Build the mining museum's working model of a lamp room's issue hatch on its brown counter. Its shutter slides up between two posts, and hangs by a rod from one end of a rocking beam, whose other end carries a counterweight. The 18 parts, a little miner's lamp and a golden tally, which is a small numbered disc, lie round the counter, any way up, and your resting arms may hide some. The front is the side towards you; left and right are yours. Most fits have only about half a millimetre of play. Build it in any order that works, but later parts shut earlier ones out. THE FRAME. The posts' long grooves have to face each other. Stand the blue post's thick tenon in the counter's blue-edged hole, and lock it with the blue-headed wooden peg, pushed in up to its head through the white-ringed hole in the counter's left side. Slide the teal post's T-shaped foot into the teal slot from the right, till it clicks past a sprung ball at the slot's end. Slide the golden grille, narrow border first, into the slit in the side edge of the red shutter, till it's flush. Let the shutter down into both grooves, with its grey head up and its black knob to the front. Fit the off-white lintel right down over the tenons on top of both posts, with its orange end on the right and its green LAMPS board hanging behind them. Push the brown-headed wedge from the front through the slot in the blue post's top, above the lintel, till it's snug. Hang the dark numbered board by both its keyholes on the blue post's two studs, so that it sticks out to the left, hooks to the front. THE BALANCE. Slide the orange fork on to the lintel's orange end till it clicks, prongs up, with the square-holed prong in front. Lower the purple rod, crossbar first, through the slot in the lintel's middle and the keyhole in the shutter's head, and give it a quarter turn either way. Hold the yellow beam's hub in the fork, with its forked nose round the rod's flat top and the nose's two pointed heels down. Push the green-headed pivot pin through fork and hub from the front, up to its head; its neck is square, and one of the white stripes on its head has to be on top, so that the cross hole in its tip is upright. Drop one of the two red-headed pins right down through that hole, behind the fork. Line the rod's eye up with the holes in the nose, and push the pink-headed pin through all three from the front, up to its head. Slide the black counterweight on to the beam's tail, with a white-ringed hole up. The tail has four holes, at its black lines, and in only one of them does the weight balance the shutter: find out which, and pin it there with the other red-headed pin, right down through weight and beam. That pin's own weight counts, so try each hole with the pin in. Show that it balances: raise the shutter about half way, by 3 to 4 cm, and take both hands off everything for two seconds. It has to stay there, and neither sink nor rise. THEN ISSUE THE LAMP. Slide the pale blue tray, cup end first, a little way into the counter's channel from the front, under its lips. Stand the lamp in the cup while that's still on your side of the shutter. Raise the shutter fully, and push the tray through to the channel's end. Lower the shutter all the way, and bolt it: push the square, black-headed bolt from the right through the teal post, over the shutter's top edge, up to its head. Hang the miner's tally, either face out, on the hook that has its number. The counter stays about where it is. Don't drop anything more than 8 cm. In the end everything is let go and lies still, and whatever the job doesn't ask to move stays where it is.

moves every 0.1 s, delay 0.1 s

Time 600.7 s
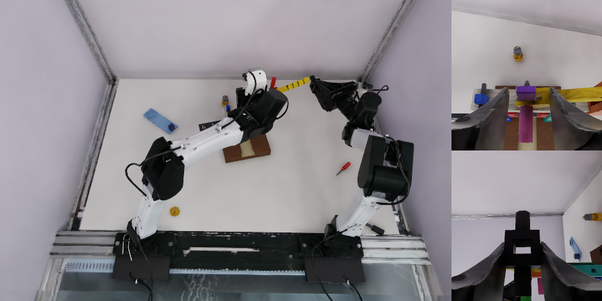C561 R574681419455498589497600501034 L512681405480526594598499521041

L499499500501500499460
L499499500500500499475
L500499500500500499482
L500499499500500499482
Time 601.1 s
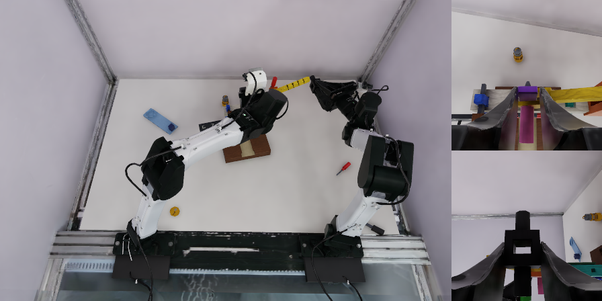C561 R574681419455498589497600501034 L512681405480526595598499521020

L500499499500500499482
L498496499500500498490
L496493499500500497490
L495488498500500497490
L493483497500500496490
L492478497500500496490
L492473497501500495490
L493469497501500495490
L494465497502499495490
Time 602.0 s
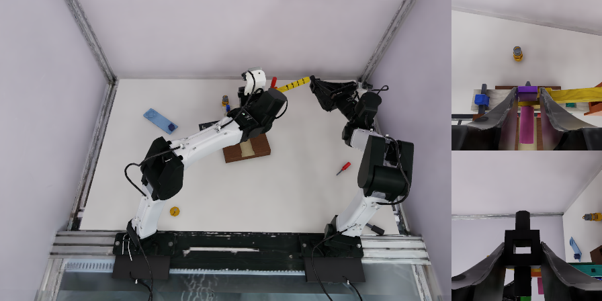C561 R574681419455498589497600501034 L512681405480527594598499521020

L494465497503499495490
L495466498504499495490
L496469498505499494490
L496470498505499494490
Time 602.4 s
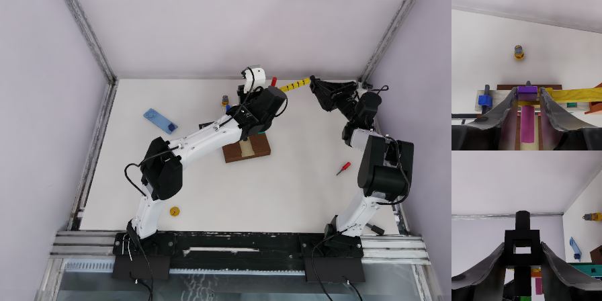C561 R574681419455498589497600501034 L512679405481529594598500520020

L496470498505499494490
L496470498505499494490
L496470498505499494490
L496471498505499494490
L497476499504499495490
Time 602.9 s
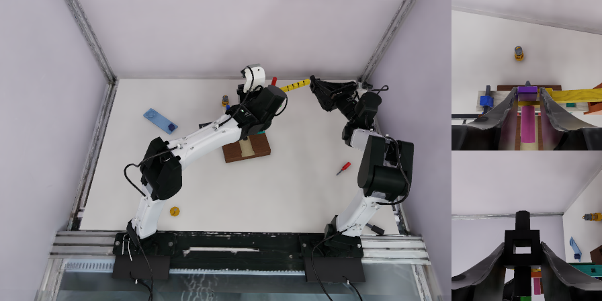C561 R574681419455498589497600501034 L511677405481528594598498520020

L498485500503499497490
L500497502
L501505502
L501506502
